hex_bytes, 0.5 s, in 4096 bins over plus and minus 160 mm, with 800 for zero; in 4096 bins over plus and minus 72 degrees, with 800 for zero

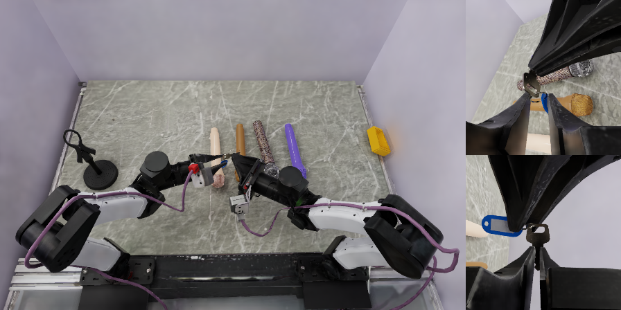R 24 764 443, -88 7 47, -4 -100 9, 6. L -12 775 446, 94 1 34, 28 55 -78, 19. Camera 964, 2 86 51, 100 -3 0

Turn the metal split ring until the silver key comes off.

8038017FA7FE7FA800FFF7E17D97F37E57FF570EE0
